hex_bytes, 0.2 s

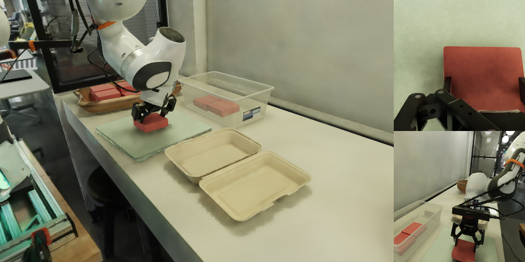R -175 373 832, -32 86 40, 82 4 58, 78. Camera 409, -2 45 89, 100 5 0

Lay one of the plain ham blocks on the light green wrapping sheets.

7D47FC83A8097F7807913
